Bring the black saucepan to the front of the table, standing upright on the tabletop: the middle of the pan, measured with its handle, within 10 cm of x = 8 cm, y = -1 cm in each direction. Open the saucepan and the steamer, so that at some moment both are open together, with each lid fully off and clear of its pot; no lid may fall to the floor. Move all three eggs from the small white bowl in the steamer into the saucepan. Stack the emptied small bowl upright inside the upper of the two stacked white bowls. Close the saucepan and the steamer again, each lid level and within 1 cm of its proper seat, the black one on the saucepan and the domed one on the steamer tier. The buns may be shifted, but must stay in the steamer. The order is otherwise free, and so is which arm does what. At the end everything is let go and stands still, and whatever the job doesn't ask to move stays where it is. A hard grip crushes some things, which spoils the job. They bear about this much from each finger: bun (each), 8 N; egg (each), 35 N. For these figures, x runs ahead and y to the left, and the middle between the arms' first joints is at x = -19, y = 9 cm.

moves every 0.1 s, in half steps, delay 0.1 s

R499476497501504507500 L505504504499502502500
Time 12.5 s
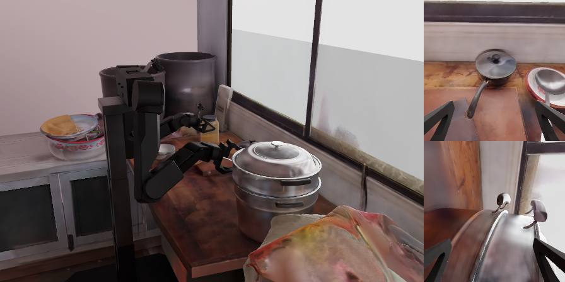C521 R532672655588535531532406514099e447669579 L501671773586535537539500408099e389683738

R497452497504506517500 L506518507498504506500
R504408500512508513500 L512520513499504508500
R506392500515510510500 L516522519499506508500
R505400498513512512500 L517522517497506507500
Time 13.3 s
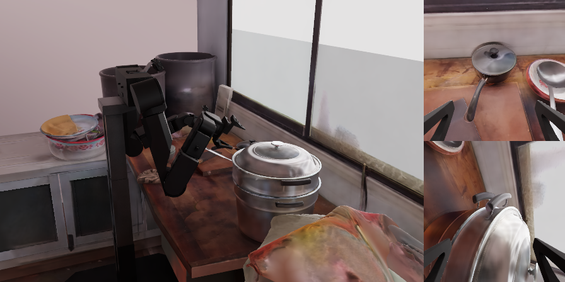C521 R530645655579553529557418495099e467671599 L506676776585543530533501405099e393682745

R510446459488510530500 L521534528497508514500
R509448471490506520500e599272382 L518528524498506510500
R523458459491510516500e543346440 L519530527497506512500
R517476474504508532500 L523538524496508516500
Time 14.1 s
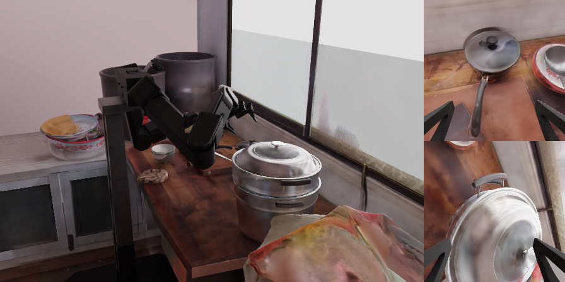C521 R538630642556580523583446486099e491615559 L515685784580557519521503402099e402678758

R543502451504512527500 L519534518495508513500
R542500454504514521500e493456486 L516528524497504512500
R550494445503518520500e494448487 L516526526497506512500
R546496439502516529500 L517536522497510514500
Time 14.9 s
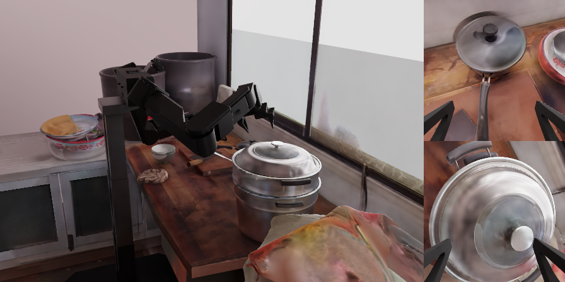C521 R552628627531592522593475473099e491602556 L522693789573568509510502401099e411672767

R538498459503512519500 L508520523499502508500
R528502457503512520500 L504522512497504507500
R533504459502514518500 L506520513497502507500
R525498469501510513500 L505514515
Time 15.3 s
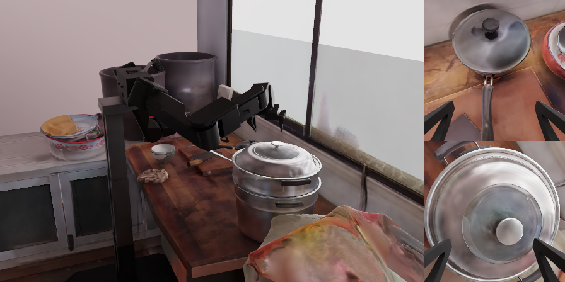C521 R559627621521595524594487467099e493597557 L524696792570571506507502400099e415670770

R517502473499508513500 L504512510499502504500
R514504475500506511500 L501512509
R513502477501506509500 L500512511
R513502479501508509500 L500510511499500504500
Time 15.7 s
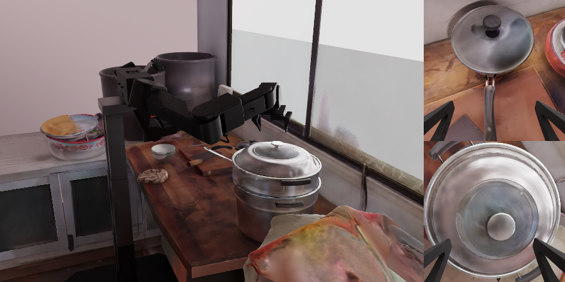C521 R562626618515596524593494464099e495592559 L525697793568573505506502400099e417669772

R512502481501506509500 L501510509
R511500483501506509500 L503506510499502504500
R508504486500506506500 L499508508
R503502493 L499506508
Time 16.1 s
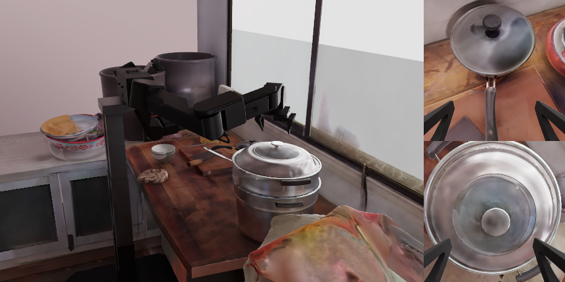C521 R564626615512596525592499461099e496589560 L526698793568574504504502400099e418668772

R500504496 L498506506
R501504498 L498506506
R501504498 L498506506
R499504497 L498504506
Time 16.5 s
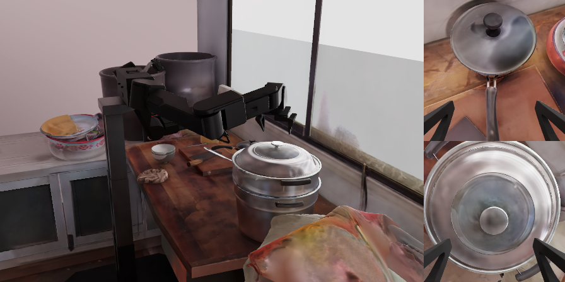C521 R564626615512596524592499461099e496589560 L526698794567574504504501400099e418668773

hold
hold
hold
hold
R504516506500500500475 L508516501500500500460
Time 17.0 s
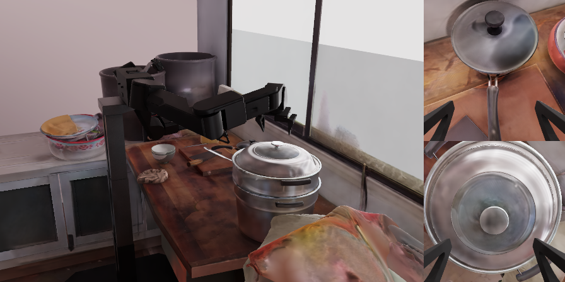C521 R564626615511596524592499461099e496589560 L526699794567574504505501400099e418667773

R508534512500500500475 L516532504500500500460
R509550510497500501485 L516546504499498502464
R504558510e511496511 L513548501499498504485
R503552514e513490512 L509546493
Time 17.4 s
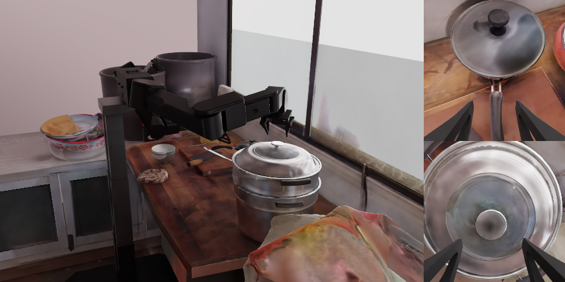C521 R566631615512596526591500459072e496589560 L528703796568573504505501400050e420666774

R503536508 L512536487
R505520509 L512528487
R503520508 L509524488
R501524509 L508520490
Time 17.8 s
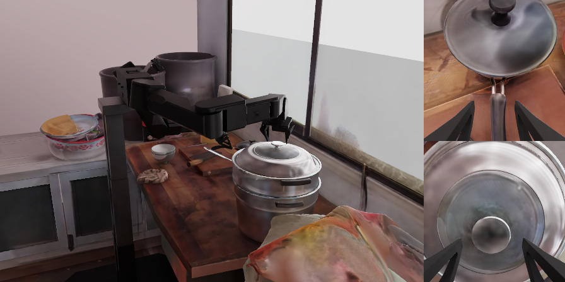C521 R566637616511596525591500459072e497588561 L529709797567574504506500400049e422666774

R501526507 L507520488
R498530506e508492507 L507520488
R500528506e508490507 L508520486
R499516502 L508516486
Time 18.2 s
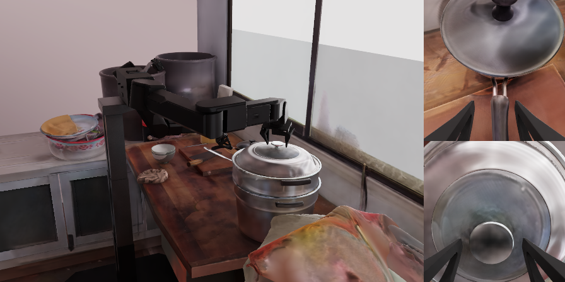C521 R566641616510596525591501460072e498588561 L530712797567574504506500400049e424665774

R504502506 L505510487
R502502505 L505504487
R502502505 L505502487
R502500505 L505502487
R502500505 L507502488
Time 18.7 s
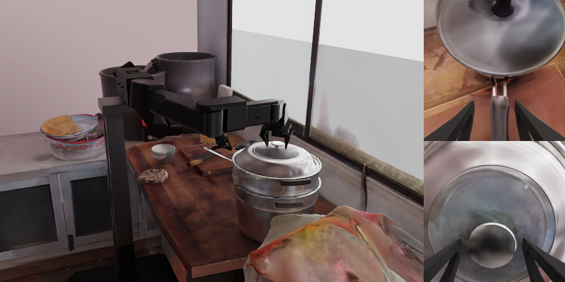C521 R566642616510596525592501460072e498587562 L530713797567574504506500400049e424665774

R502502505 L506502490
R502500505 L502500494
R501500507
R500500504
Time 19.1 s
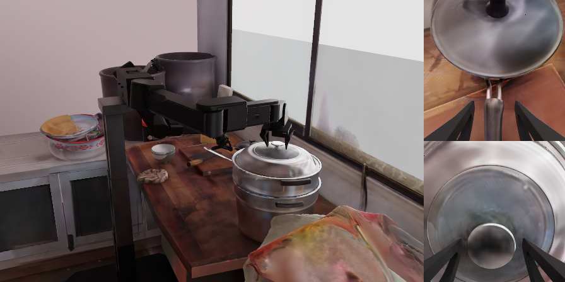C521 R566642616510597524592500460072e498587562 L531714795567574503505500400049e425666773

hold
hold
hold
R500500500500500500460 L500500500500500500460
R500500500500500500460 L500500500500500500460
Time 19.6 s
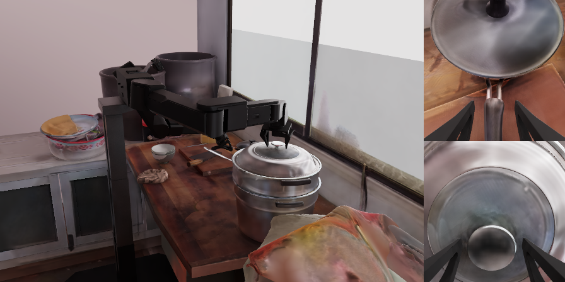C521 R566642617510597524592500460067e498587562 L531714795567574503505500400042e425666773

R500500500500500500460 L500500500500500500465
R500500500500500500460 L500500500500500500477
R500500500500500500460 L500500500500500500477
R500500500500500500460 L500500500500500500477
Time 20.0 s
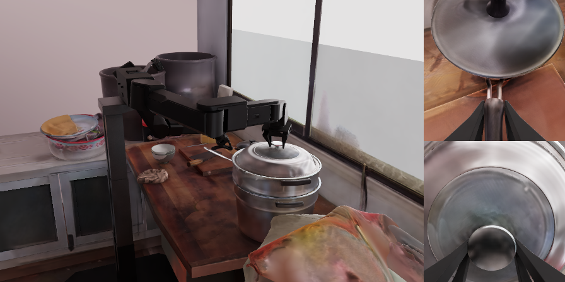C521 R566642617510597524592500460050e498587562 L531714796567574504505500400024e425666773

R498472499 L499478497501500498490
R497442501 L497456497501500496490
R478438522505494498490 L499434493501502492490
R460444540507486494490 L501416496501500487490
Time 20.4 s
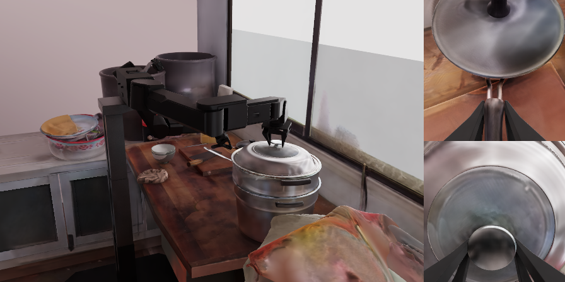C521 R565639616509597521592501460050e498587562 L530711795565576504505501400024e424666773

R438458548506480496490 L506406496500502485490
R434466542506482496490 L504404500502500484490
R437472535506486496490e473480481 L507398505504500484490
R434478536505486498490e478480485 L513382510504498480490
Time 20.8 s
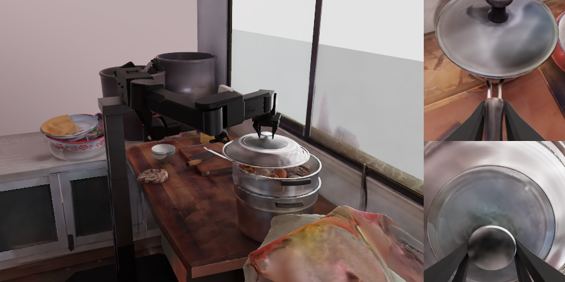C521 R555635626506597523596500471050e497585561 L528703791565576502504499400024e421668772

R452480524503488497490 L515400510504500480490
R449486525504488500490 L509406506504500480490
R446488528503488499490 L502406501502500484490
R432488535503484499490 L500396496503500482490
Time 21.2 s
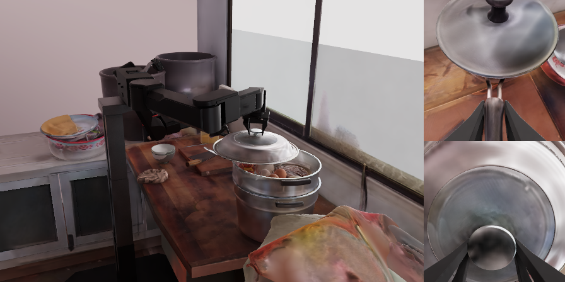C521 R545634632505597524598500480050e495583560 L528692791568574502504499400024e420668772

R448486529503488499490 L503410499505500483490
R450486528504488500490 L496424483504502484490
R444486532505488498490 L484436465503502488490
R435486539505484498490e497482501 L480434453501504486490
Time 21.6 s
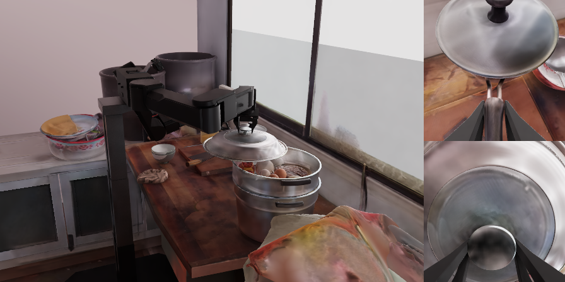C521 R535634639502597524599500488050e495583560 L526682788570572503504501400024e419669771

R447488531503484499490e497480501 L491438462500504483490
R452486528501486498490 L492444456500504483490
R444490538503488499490 L483454450501504487490
R431490550503480499490 L475464438500504489490
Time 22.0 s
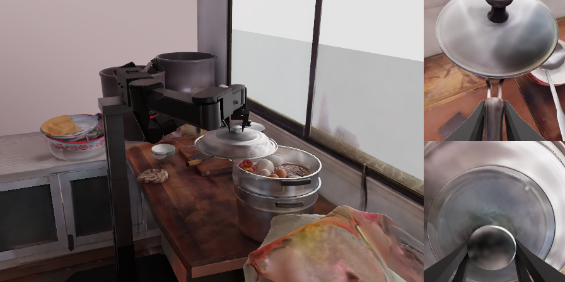C521 R526634644501597525600500495050e495581560 L522678781571570502502501400024e415672768

R444490542503480499490 L485468451500504489490
R448488538503484499490 L488462450501506487490
R446488539504486500490 L482462448503504488490
R433488549504480500490 L476466437502504490490
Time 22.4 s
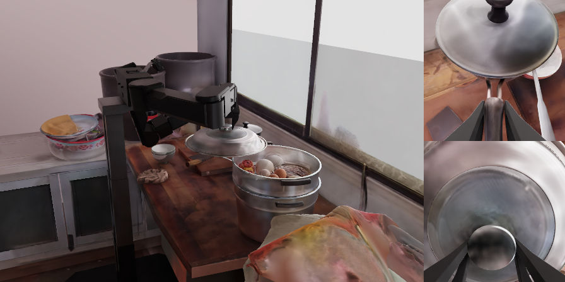C521 R516634651499597525600500505050e499580563 L517678772572570500501499400024e411675763

R443490540502482501490e522478526 L483470446502506490490
R447490537503484499490e521474528 L484468448503506488490
R445490536501486498490 L480466447503504488490
R430494545502480501490 L473468438500506489490
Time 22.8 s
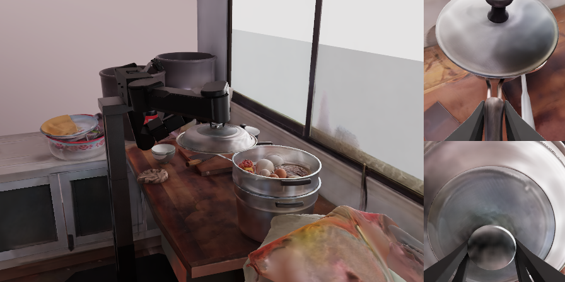C521 R506634659497597525599500513050e503578569 L513678763572570499499500400024e407678758

R442494533502480501490 L484468448500506489490
R444502523502484501490 L485468447500504489490
R442512522502490501490 L478468442502504490490e481506484
R424520528500482500490 L470468430500506489490e472508478
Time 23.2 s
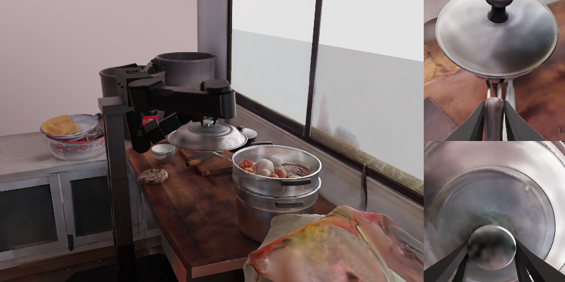C521 R496634665495597526598499522050e509576575 L508678754572570498498499400024e403680753

R440516515499484502490e525490540 L480470449502508490490
R460530488499492502490e504504506 L482470454500504489490
R477546467500504500490 L481468451500502489490
R471558460501508503490 L472470431497506490490
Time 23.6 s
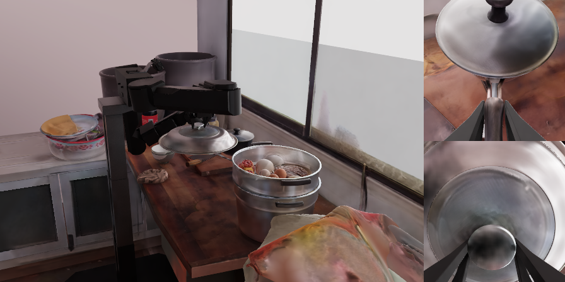C521 R487639668494597525595498530050e513577582 L503677745572569497496501400024e399681749

R471544460498506506490 L481472441497508490490
R472540463499504504490 L482470448500506489490
R483544463503506499490 L479468451502502490490e483504483
R475560449498510506490 L470470434497504490490e476504473
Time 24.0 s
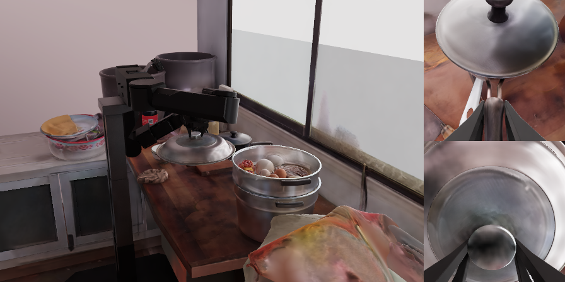C521 R484649662496596526596496527050e512583578 L499678736572570496493501400024e395682744

R472544457497508507490 L478470442497508490490
R474540464500506506490 L480470447496506490490
R481544462502506501490 L478468446498504488490
R474560447498512506490 L471470437498504488490
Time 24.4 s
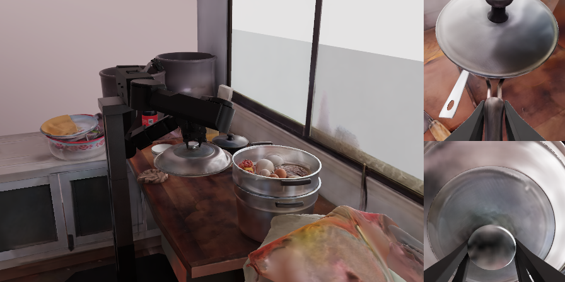C521 R481659656497596527597497524050e508589573 L494678727571570494491501400024e391683739

R476544458496510505490e466534461 L479470444496506490490
R479542461498508506490e465530463 L478476446496504490490
R485546466502508501490 L480480449498504488490
R484558448497514503490 L472484435495504491490
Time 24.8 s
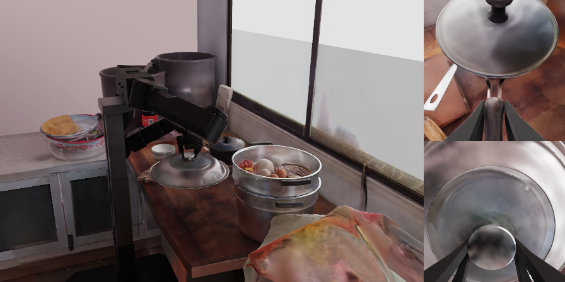C521 R477669649496596527598498521050e504596567 L490678718572569493489502401024e386683733

R486544460497510503490 L478482446494506493490
R481546460496508505490 L483494457493504491490
R485554466499508502490e472526478 L487506467498500488490
R487568456497510503490e471530476 L478526457498502495490e461492489
